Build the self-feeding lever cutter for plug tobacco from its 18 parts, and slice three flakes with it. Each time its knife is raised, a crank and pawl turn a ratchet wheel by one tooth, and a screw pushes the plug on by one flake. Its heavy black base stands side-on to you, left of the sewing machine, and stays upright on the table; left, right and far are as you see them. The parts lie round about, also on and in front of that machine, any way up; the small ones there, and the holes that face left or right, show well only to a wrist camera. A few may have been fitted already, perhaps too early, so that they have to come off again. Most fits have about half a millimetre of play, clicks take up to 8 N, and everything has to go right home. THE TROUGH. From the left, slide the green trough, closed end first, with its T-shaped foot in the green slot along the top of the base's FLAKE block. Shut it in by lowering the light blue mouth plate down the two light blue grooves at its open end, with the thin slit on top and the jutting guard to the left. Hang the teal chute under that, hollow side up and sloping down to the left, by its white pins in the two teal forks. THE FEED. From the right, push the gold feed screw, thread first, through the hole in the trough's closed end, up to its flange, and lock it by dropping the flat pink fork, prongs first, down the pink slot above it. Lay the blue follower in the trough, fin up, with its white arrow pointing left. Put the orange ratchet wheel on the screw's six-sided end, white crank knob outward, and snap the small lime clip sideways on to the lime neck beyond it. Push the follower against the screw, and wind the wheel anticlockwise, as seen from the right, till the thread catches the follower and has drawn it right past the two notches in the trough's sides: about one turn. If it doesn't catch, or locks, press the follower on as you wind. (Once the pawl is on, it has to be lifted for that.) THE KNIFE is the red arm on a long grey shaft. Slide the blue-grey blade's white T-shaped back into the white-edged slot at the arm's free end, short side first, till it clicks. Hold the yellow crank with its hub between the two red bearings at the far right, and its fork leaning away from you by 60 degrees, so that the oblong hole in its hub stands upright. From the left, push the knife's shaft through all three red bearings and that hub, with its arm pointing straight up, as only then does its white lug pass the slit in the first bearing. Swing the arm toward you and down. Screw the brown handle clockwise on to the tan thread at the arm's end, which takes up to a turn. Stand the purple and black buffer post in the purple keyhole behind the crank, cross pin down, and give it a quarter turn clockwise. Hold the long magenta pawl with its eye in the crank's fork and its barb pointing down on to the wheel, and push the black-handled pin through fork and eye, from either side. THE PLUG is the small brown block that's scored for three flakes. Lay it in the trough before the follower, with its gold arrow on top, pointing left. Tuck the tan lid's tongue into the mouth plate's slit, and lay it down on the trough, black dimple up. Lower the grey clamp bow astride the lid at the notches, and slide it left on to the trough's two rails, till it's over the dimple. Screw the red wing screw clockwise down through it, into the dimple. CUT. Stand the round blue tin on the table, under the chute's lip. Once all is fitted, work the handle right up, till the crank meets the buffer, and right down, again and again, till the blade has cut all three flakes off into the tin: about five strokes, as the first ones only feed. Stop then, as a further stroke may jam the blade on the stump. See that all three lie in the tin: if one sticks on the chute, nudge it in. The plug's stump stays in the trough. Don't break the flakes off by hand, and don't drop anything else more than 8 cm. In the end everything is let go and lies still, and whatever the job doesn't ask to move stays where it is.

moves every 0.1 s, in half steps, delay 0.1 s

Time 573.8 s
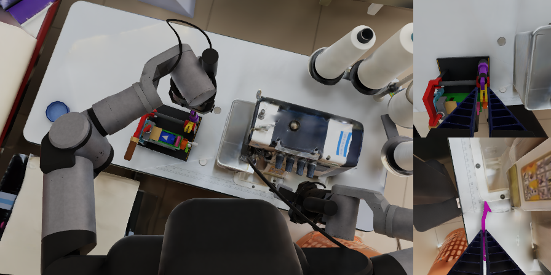C579 R562783257472595512538499593006e620664234 L489751320502600504593500463018e437675281

hold
R489492496496500503495e500498502
R463476485491498508495e501494504
R434454472484498515495e501490506
R419438460481496520495e501486504
R425438459483494519495e501486504
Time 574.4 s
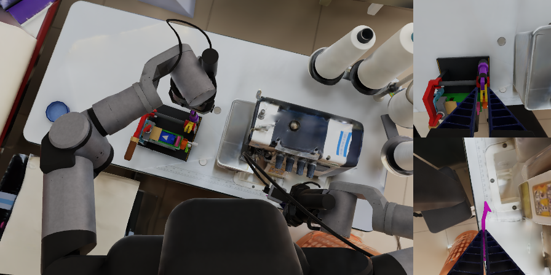C579 R553777253465593504537510592005e619664234 L489751320502600504593500463018e437675281

R449456469488494514495e500492502
R479480488495498505495e500496500
R498496498
hold
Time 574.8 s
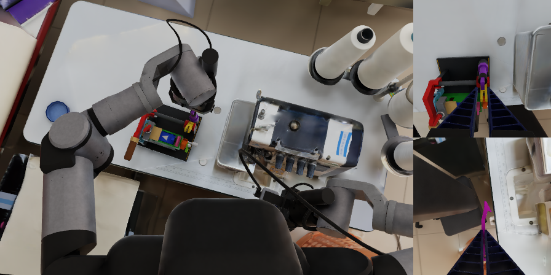C579 R544770248458591497534519592005e620662235 L489751320502600504593500463018e437675281

hold
hold
R496494501e500498502
R487482505497498505495e499492506
R476464513496498509495e500484510
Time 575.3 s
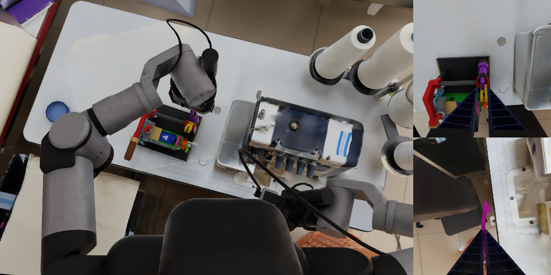C579 R543768248457590495533521592006e620661236 L489751320502600504593500463018e437675281

R469448520496500509495e499476514
R461436518494498511495e499472516
R460434514494496513495e499472514
R463438511496496511495e498474511
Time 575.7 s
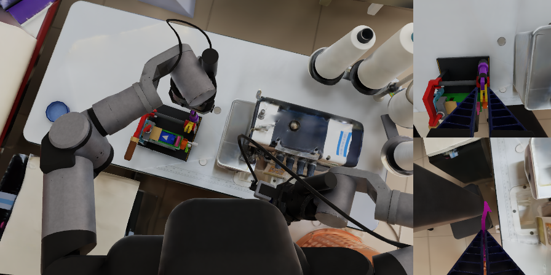C579 R535756250449586490530529591005e619657238 L489751320502600504593500463018e437675281

R471448505496496509495e498478509
R480466504497498507495e499484504
R494486503e500492500
hold
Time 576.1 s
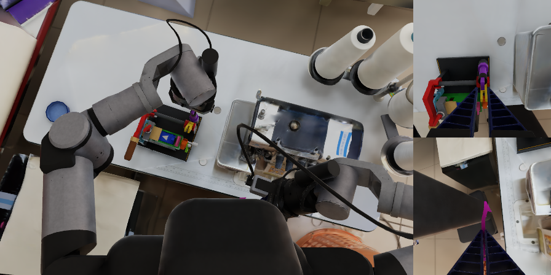C579 R531749251446583487527532591005e619654240 L489751320502600504593500463018e437675281

hold
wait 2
R494498503498500502495e499502504
R482494513495500507495e495504515
R467488533494500513495e487506531
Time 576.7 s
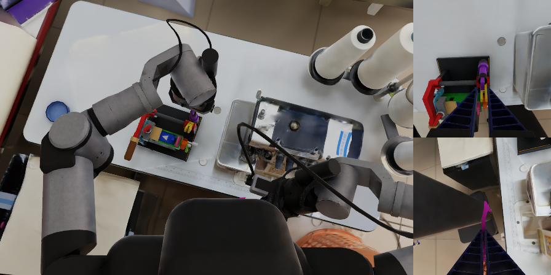C579 R530748252444581485526534590006e618654242 L489751320502600504593500463018e437675281

R458482548493502516495e483506540
R456478557493504516495e480504544
R459478554497504515495e481500538
R475486539499504508495e486498525
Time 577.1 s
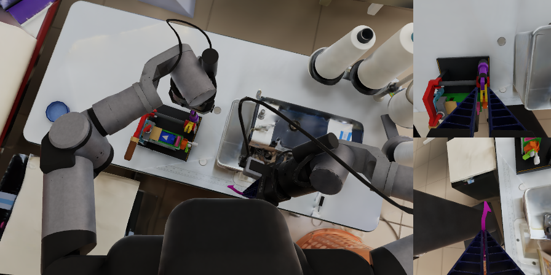C579 R520743262434573483523542588005e615655248 L489751320502600504593500463018e437675281

R491496518e494500511
R497500505
hold
hold
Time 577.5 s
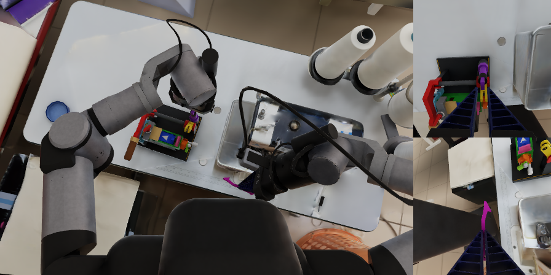C579 R519743264433572483524542588006e614654250 L489751320502600504593500463018e435675281

hold
L504496491506514497500
L509494482513528494500
L512498475517534493500
L511500473517536493500
L513500473517536491500
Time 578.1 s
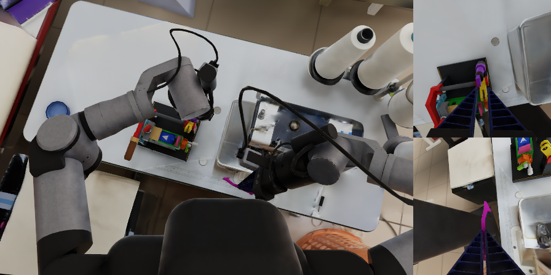C579 R519743264433572483524542588006e614654250 L491749317509599515583501444018e429676280

L511500472517534491500
L511500470517532493500
L513500469517532493500
L513500469517534491500
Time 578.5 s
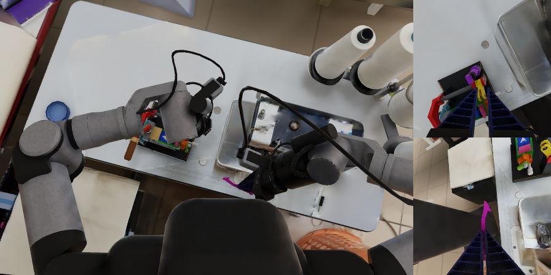C579 R519743264433572483524542588006e614654250 L493748312519595524567505426018e420677276

L510502468519534490500
L510502468519532490500
L511500463517532491500
L510498466517532493500
